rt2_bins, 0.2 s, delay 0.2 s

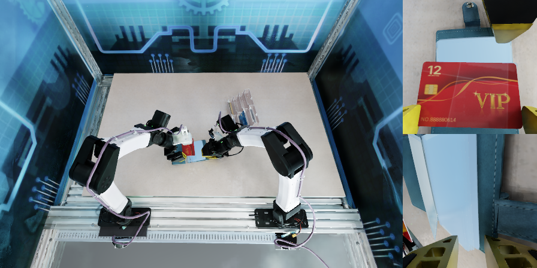R 264 -12 19, -10 68 -73, 11 -72 -69, 22. L 287 88 57, 13 -59 -80, -99 -14 -5, 84. Camera -159 -6 953, 50 1 -87, 1 -100 -1

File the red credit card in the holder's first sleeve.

0 128 128 128 128 128 128 195 128 128 123 128 128 128 55
